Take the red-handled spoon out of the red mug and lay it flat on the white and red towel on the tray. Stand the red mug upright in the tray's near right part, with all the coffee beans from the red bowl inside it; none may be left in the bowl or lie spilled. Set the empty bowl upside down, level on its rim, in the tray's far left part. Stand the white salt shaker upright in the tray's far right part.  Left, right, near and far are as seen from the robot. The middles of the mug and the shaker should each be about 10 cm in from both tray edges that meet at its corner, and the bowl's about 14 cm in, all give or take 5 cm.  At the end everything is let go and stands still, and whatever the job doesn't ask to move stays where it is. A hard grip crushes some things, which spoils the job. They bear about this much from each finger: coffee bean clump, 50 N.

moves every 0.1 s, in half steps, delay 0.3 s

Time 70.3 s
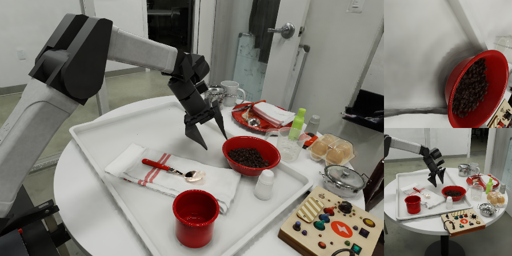C530 R519590381552586495586448499061

hold
R514510503503500497474
R527520507504500495474
R538536507504500495486
R544546507504500495507
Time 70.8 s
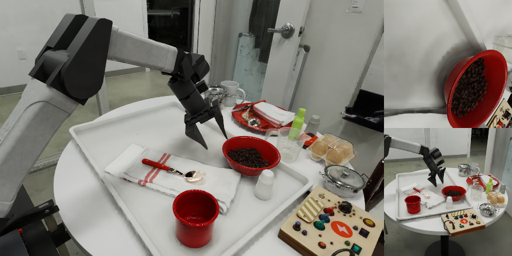C530 R519590381552585495585448499055

R540536506
R542524502504498495500
R540514506504498495500
R538510507506496494500
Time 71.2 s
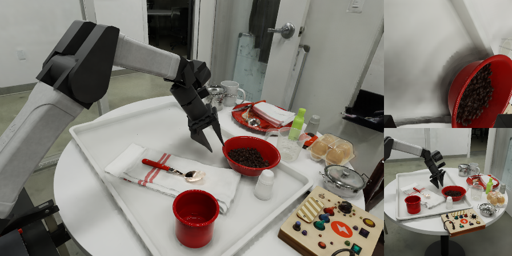C530 R520596382551586494586449498035

R533512507504496495500
R527512503503496497500
R525518502
R525518502
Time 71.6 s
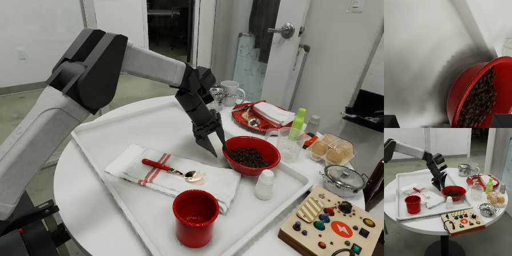C530 R524598382552585494585448497033

R527518503503496499500
R527516503
R524510504
R520506503
